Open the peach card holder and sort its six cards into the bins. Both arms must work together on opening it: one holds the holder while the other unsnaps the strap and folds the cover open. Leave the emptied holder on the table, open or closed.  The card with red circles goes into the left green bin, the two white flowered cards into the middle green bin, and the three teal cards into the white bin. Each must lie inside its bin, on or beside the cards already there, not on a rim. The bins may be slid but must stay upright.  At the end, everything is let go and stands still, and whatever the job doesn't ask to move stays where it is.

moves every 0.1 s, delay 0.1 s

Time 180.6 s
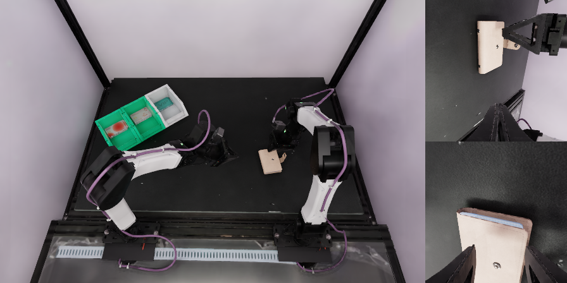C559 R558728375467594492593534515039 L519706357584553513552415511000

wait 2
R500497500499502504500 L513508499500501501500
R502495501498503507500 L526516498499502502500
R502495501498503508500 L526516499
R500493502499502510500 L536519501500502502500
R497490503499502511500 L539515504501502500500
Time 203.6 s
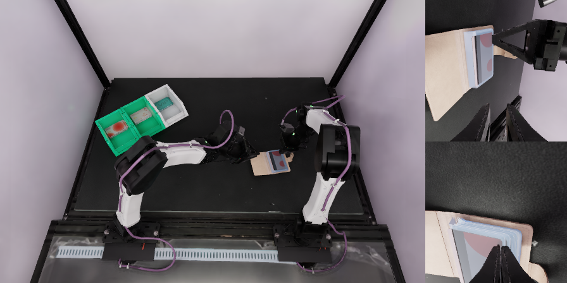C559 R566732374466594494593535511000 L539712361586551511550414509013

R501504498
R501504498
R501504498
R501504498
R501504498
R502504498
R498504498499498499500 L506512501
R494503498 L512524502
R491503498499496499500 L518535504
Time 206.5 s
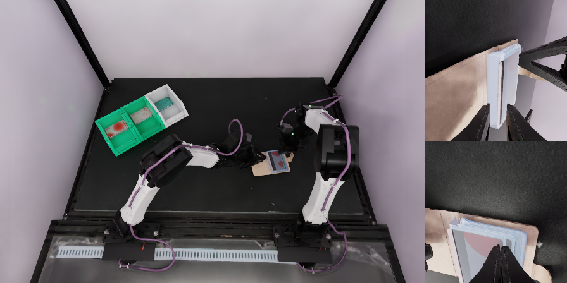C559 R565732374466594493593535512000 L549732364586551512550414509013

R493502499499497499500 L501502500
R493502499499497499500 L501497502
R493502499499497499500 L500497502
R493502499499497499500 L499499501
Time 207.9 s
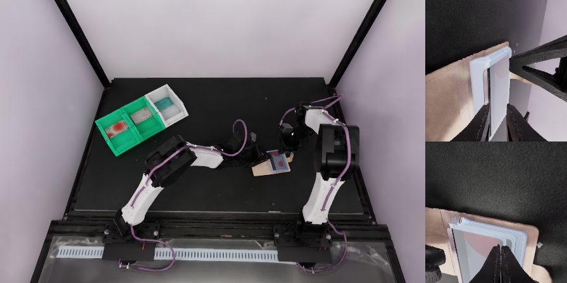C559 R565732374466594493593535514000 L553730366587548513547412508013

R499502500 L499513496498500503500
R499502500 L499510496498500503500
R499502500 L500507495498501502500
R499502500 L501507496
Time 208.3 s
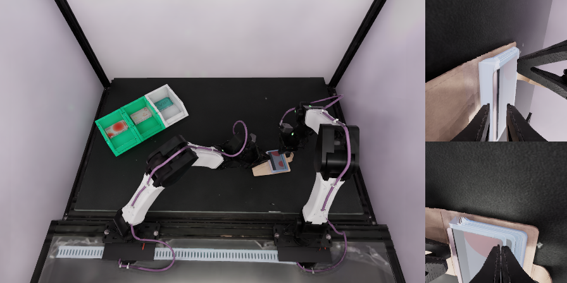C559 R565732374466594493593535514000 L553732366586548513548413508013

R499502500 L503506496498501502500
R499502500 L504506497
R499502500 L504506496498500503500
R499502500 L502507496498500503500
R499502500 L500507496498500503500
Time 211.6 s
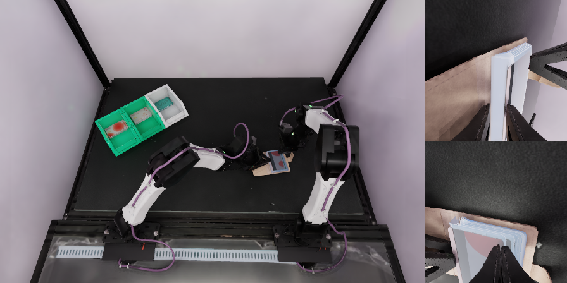C559 R565732374466594493593535514000 L553734364585551513550414510013

R499502499 L498495504
R499502499 L498495504
R498502499 L499495503
R498502500 L499496503
R499502499 L499496502
R499502499 L499496502
R499502500 L500496501
R499502500 L500496500
R499502500 L500496500
R498502500 L500496501
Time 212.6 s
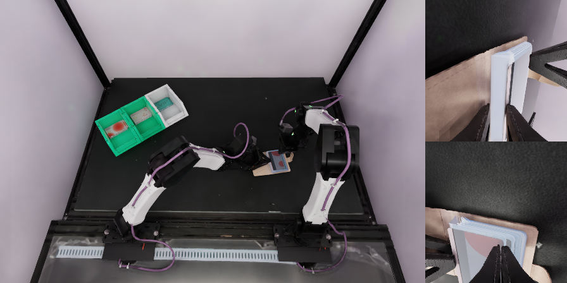C559 R565732374466594493593535514000 L553734364585551512550414510013

R499502499 L500496501
R499502499 L500496501
R499502500 L500497501
R499502500 L500497501
R499502500 L500496501
R498502500 L500497501
R498502499 L501497502
R499502499 L503497502
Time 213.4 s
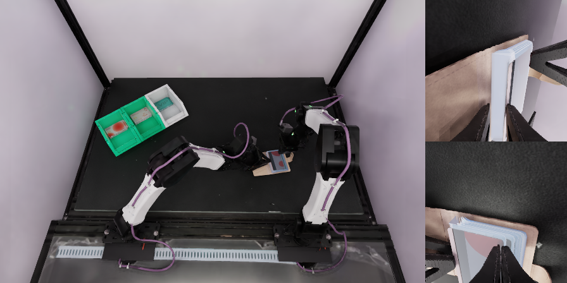C559 R565732374466594493593535514000 L553734363585551511550414510013

R499502500 L504497502
R499502499 L505497503
R499502500 L505497503
R499502500 L505497503
R499502499 L505497503
R499502499 L505497503
R498502500 L504497503
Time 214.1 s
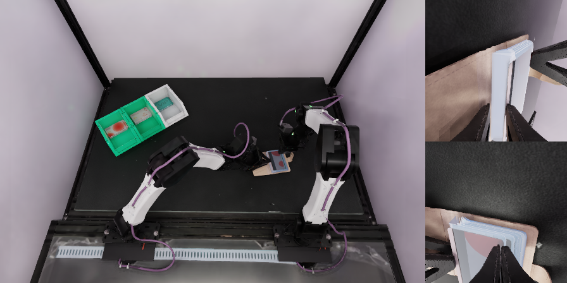C559 R565732374466594493593535514000 L553734363585552511551415511013

R498502500 L504497503
R499502500 L504497504
R499502500 L503497504
R498502500 L503498504
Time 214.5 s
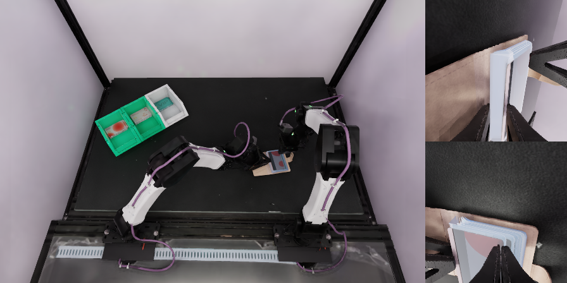C559 R565732374466594493593535514000 L554733364585552511551414510013

R499502500 L501500502
R499502500 L501501502
R499502499 L501501502
R498502500 L501501502
R498502499
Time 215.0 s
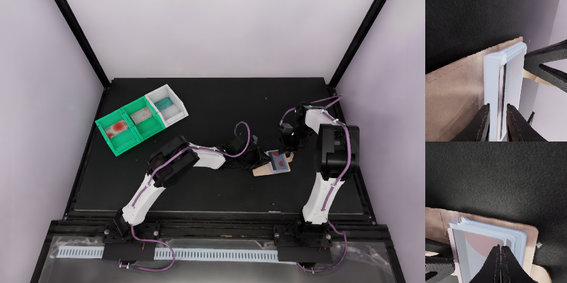C559 R565732374466594493593535514000 L554733364585551512550414510013

R499502500 L500502501
R499502500 L500503500
R498502500 L499503500
R498502499 L499503499
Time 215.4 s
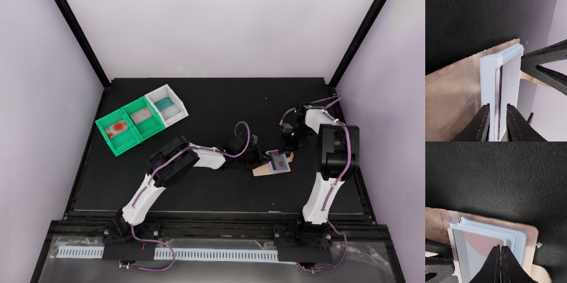C559 R565732374466594493593535514000 L554733365586550512549414509013

R499502500
R499502500
R498502499
R499504500499499499507 L499501500500500500495
R501506500 L499501500500500500495
R502508500 L500501500500500500495
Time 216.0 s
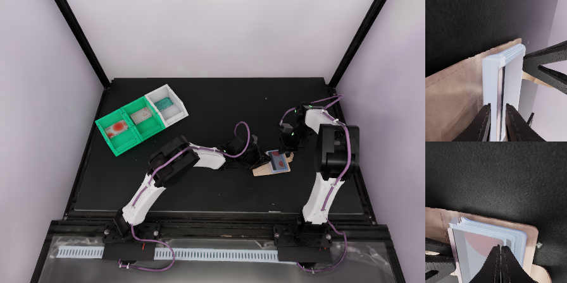C559 R565732374466594493593535514000 L554733365586550512549414509007

R502510500 L500501499500500500495
R502510500 L497501500500500499495
R502510500 L495498501500500497500
R502510500 L493497501501500494500
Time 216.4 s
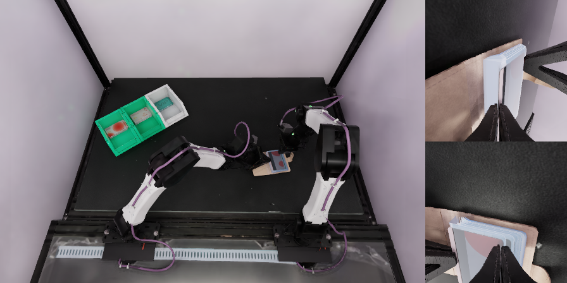C559 R565732374465594493592535515000 L554733365586550512549413509001

R502510500 L491497499501501492500
R502510500 L488496499501501490500
R503509500498500497500 L486494499501501489507
R503509500498500497500 L483493500500501489500
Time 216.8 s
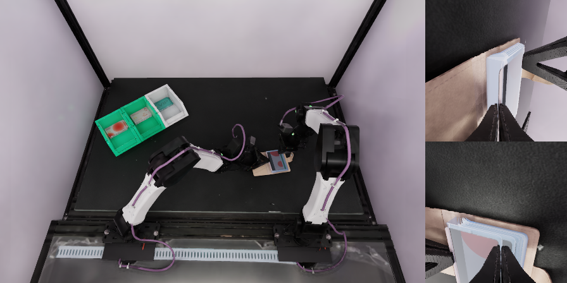C559 R565733374464593493592537515000 L552734364589543514542410508001

R503508499498500497500 L482492500500501490500
R503508499498500497500 L481491500500501491500
R503508499498500497500 L481490499500501492500
R503508499498500497500 L478491498500502493500
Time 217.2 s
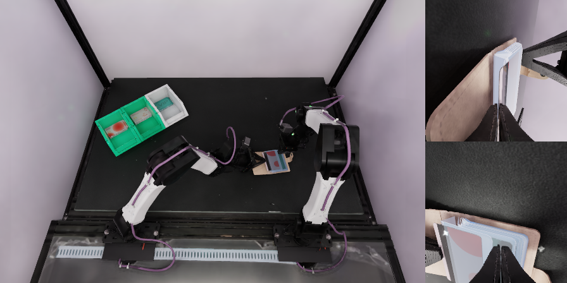C559 R565733375463593493592537515000 L549733364593535515534406506001

R504508499498499496500 L476493498499502495500
R504509499498499496500 L477495497498502498500
R505509499498499495500 L479496497
R504507499498499496500 L481496497498502500500
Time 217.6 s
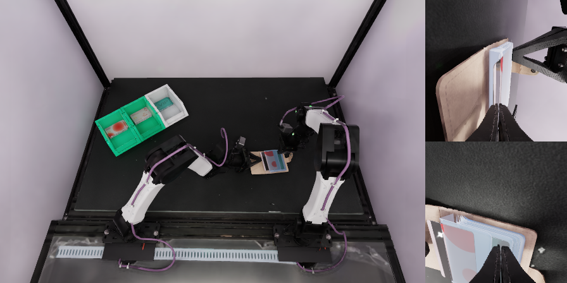C559 R565733375463593493591538514000 L544732365594530515529404506000

R504507499498499496500 L484496495
R504507499498499496500 L484496495
R504507499498499496500 L484496495
R504507499498499496500 L487496495
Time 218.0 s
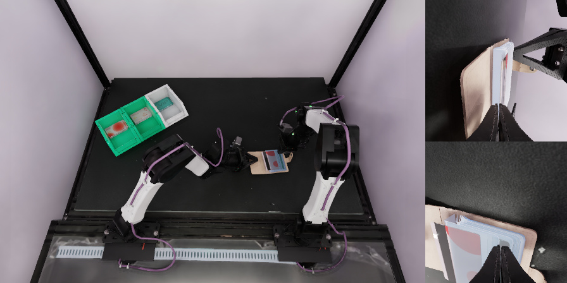C559 R565733375463593493591538514000 L541731365595529515528404506000

R504508499498499496500 L490496496
R504508499498499496500 L493496496
R504508499498499496500 L493496496
R504507499498499496500 L493496496
R504508499498499496500 L493496496
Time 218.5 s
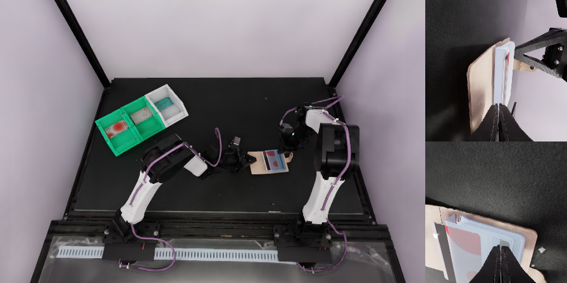C559 R565733375463593493591538514000 L539732364595529514528404506000

R504508499498499496500 L495496497
R504507499498499496500 L498496498
R504507499498499496500 L500495498
R504508499498499496500 L501495499
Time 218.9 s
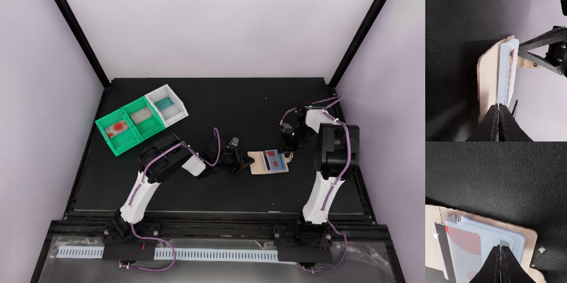C559 R565733375463593493591538514000 L538732364594531513530405508000

R504508499498499496500 L501495500
R504508499498499496500 L502496501
R504508499498499496500 L501498501
R504508499498499496500 L501498501
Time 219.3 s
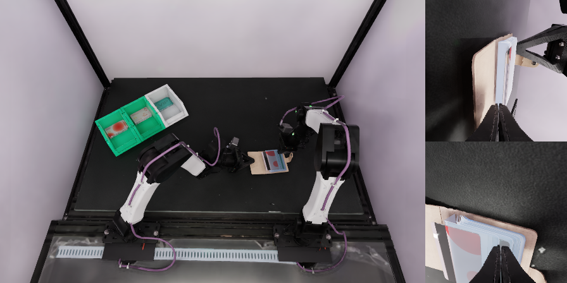C559 R565733375463593493591538514000 L538731363594531512530405507000

R504508499498499496500 L501498501
R504508499498499496500 L501498501
R504508499498499496500 L501498501
R504508499498499496500 L501498501
R504508499498499496500 L501498501
R504508499498499496500 L501498501
R504508499498499496500 L501498501
R504508499498499496500 L501498501
R502505499498499496490 L509498502500501506517
R501503500498499496500 L517499503499503514517
R501503500498499496500 L522499503498504519512
R501503500498499496500 L520501503498504521500
R501503500498499496500 L514512495496503519500
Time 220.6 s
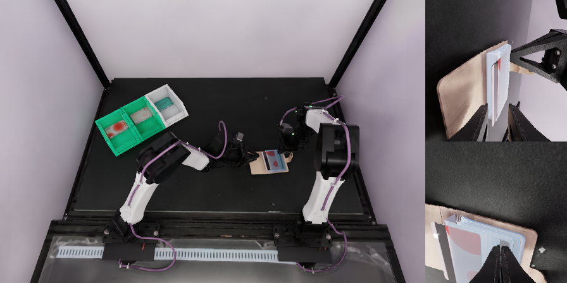C559 R565733375463593493591538514000 L544726368592538511537407504016

R501503500498499496500 L508524490495502516500
R501503500498499496500 L505530490495501513500
R501503500498499496500 L506529493496500509500
R501503500498499496500 L507526495497499507500
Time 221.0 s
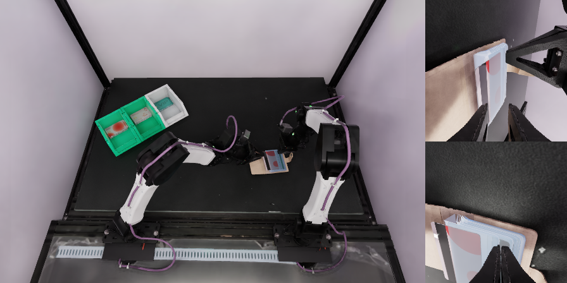C559 R565733375463593493591538514000 L546726367589545508545411504016

R501503500499499496500 L505527496497499507500
R501503500498499496500 L502529495496499507500
R501503500498499496500 L503527495496499507500
R501503500498499496500 L505526496497499506500
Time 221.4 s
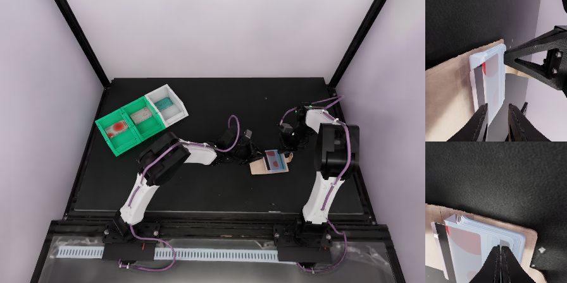C559 R565733375463593493591538514000 L548726367589545508545411504016

R501503500498499496500 L507525496497499506500
R501503500498499496500 L508526495496500506500
R501503500498499496500 L508526495496500506500
R501503500498499496500 L508527495496499507500
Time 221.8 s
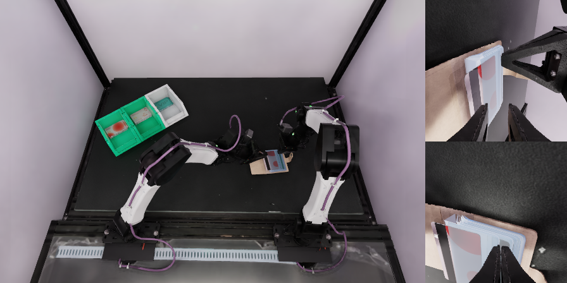C559 R565733375463593493591538514000 L550726367589545509545411503016

R501503500498499496500 L505527494496499507500
R501503500498499496500 L503528494496499507500
R501503500498499496500 L502528494495499507500
R501503500498499496500 L501527495496499506500
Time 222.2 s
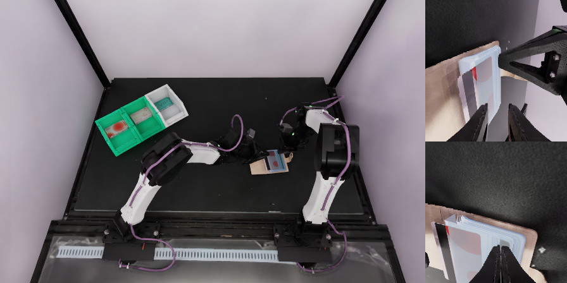C559 R565733375463593493591538514000 L551726367589545508545411503016

R501503500499499496500 L501527495496499506500
R501503500498499496500 L501527495496499506500
R501503500498499496500 L500524495496499506500
R501503500498499496500 L500516496497499504500
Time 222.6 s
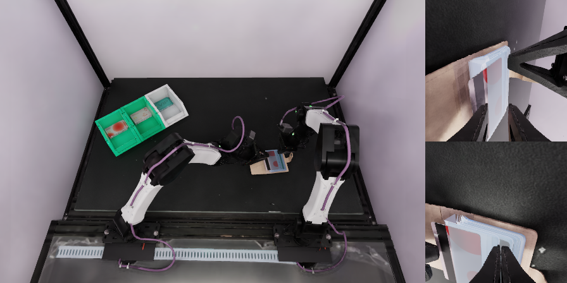C559 R565733375463593493591538514000 L551731366587548508548412505016

R501503500498499496500 L499507497498499502500
R501503500498499496500 L498507498498499502500
R501503500498499496500 L497507498
R501503500499499496500 L497507498
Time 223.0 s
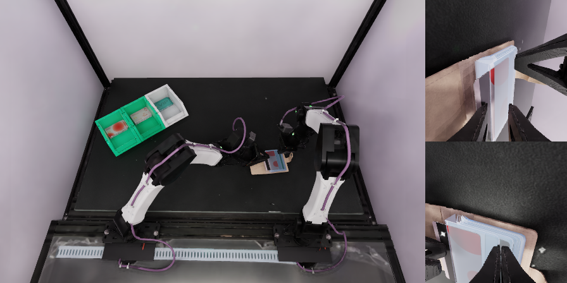C559 R565733375463593493591538514000 L552731366587549508548413505016

R501503500499499496500 L498507497
R501503500498499496500 L498507497
R501503500498499496500 L498506497
R501503500498499496500 L498506497
R501503500498499496500 L498506498
R501503500499499496500 L498506498
R501503500498499496500 L498505498
R501503500498499496500 L498505498
R501503500498499496500 L498505498
R501503500498499496500 L498505498
R501503500498499496500 L498505498
R501503500499499496500 L498505498
R501503500498499496500 L498505498
R501503500498499496500 L498505498
R501503500498499496500 L498504498
R501503500498499496500 L498504498
R501503500498499496500 L498504498
R501503500498499496500 L495503498
R501503500498499496500 L492501498
R501503500498499496500 L492501498
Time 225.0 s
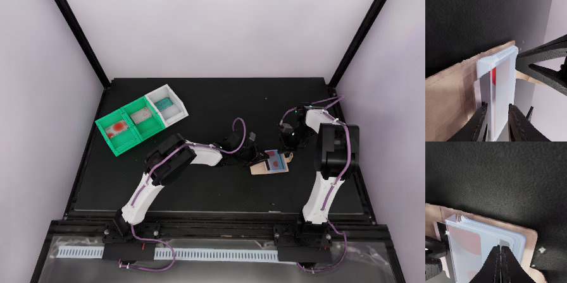C559 R565733375463593493591538514000 L551731366587548509548412505016

R501503500498499496500 L490500498
R501503500498499496500 L487500498498500503500
R501503500499499496500 L487500498498500503500
R501503500498499496500 L488503499498500503500
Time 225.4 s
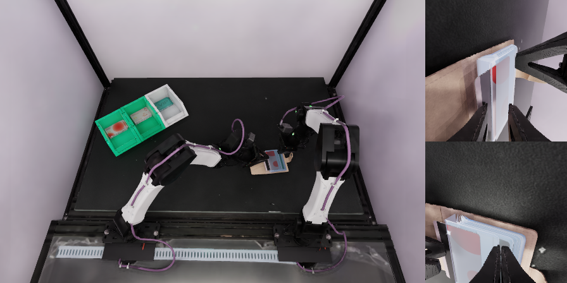C559 R565733375463593493591538514000 L551731366588547509547412505016

R501503500498499496500 L489505500498500503500
R501503500498499496500 L490504500498500503500
R501503500499499496500 L490504501498500503500
R501503500499499496500 L490504501497500503500
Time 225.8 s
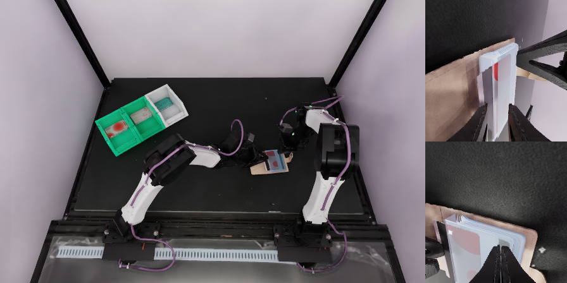C559 R565733375463593493591538514000 L550731365588547509546412504016

R501503500498499496500 L490504501497500504500
R501503500498499496500 L490504501497500504500
R501503500499499496500 L490504501497500504500
R501503500499499496500 L491504499497501504500
R501503500498499496500 L493504498498501503500
R501503500498499496500 L493504498498501503500
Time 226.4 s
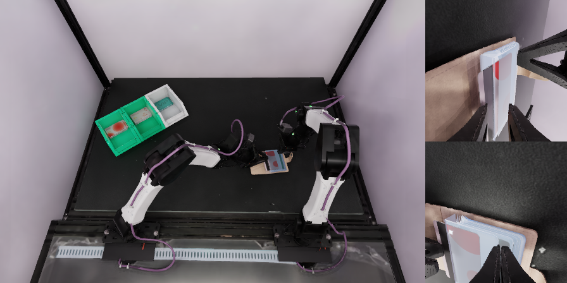C559 R565733375463593493591538514000 L550731365588547508547412505016

R501503500498499496500 L493504499498501503500
R501503500498499496500 L493504499498501503500
R501503500498499496500 L494504499498501503500
R501503500498499496500 L494504499499500503500
R501503500498499496500 L494504499499500503500
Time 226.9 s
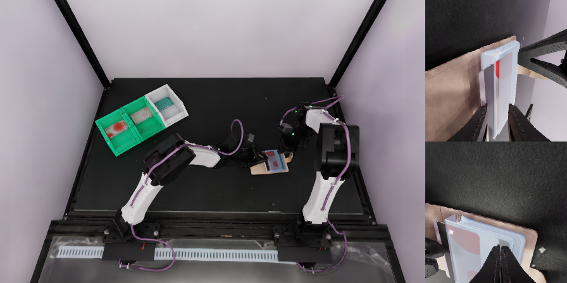C559 R565733375463593493591538514000 L550731365588547508547412505016

R501503500498499496500 L494504499499500503500
R501503500499499496500 L494504499499500503500
R501503500498499496500 L494504499499500503500
R501503500498499496500 L494504500499500503500
R501503500498499496500 L492500499499500503500
R501503500499499496500 L489496499499500503500
R501503500498499496500 L487498499499500503500
R501503500498499496500 L487500500
R501503500498499496500 L494495505
R501503500499499496500 L498494506
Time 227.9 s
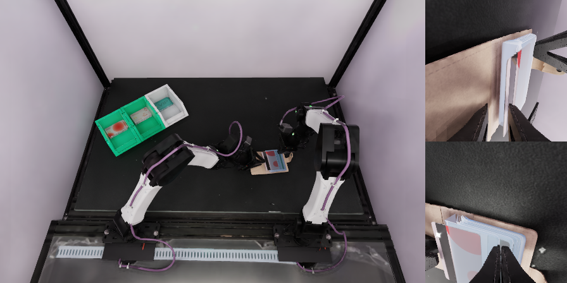C559 R565733375463593493591538514000 L547734363586551506550414507016

R501503500499499496500 L498495506
R501503500498499496500 L498494507
R501503500498499496500 L498494507
R501503500498499496500 L498494507
R501503500499499496500 L498494507
R501503500499500496500 L498494507
R501503500499499496500 L498495506
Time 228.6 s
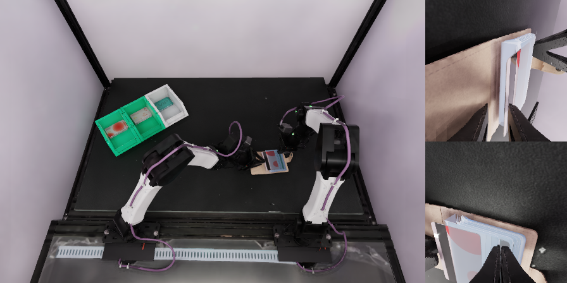C559 R565733375463593493591538514000 L547734363586551506550414507016

R501503500499499496500 L498495506
R501503500498499496500 L498495506
R501503500498499496500 L499495506
R501503500499499496500 L500495505
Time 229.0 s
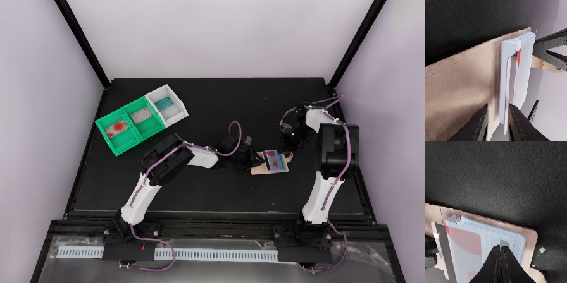C559 R565733375463593493591538514000 L547734363586550505550414506016

R501503500499499496500 L500495505
R501503500498499496500 L500495505
R501503500498499496500 L500495505
R501503500499499496500 L500496504
R501503500499499496500 L500496504
R501503500499499496500 L500496504
R501503500498499496500 L500496504
R501503500498499496500 L500497503
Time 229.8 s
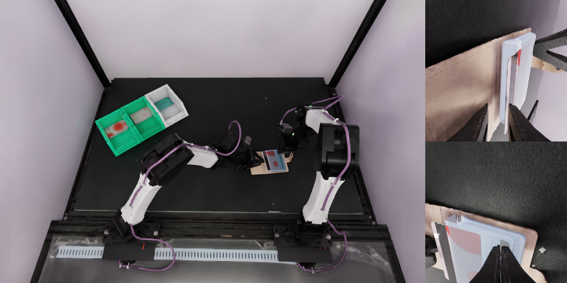C559 R565733375463593493591538514000 L546734363586551505550414507016

R501503500499499495500 L501497503
R501503500499499496500 L501497503
R501503500498499496500 L501497503
R501503500499499496500 L501497502
R501503500498499496500 L501497502
R501503500499499496500 L501497502
R501503500499499496500 L501497502
R501503500499499496500 L502497502
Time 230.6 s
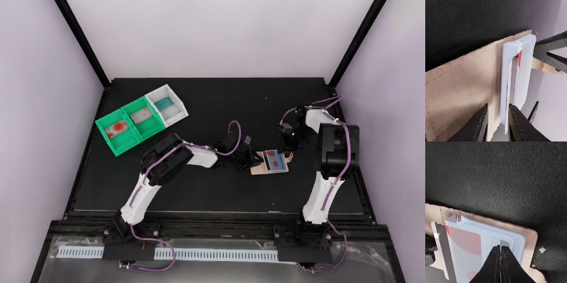C559 R565733375463593493591538514000 L546734363586551506551414507016

R501503500499499496500 L502497502
R501503500498500496500 L502497501
R501503500499500496500 L503499501
R501503500499499496500 L504500502
R501503500499499496500 L506501502
R501503500498499496500 L507501502
R501503500498499496500 L509501502
R501503500499499496500 L511501502
R501503500499499496500 L513501503
R501503500498499496500 L515501501
R501503500498499496500 L515501498499502498500
